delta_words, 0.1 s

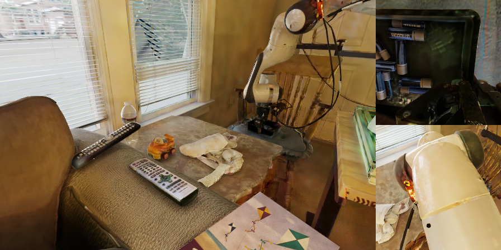R 435 526 1134, 5 99 10, -65 11 -75, 5. Camera 460, 0 40 92, 100 -1 0

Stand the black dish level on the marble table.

R left 1 up 4 near 1 tipaway 0 close 5
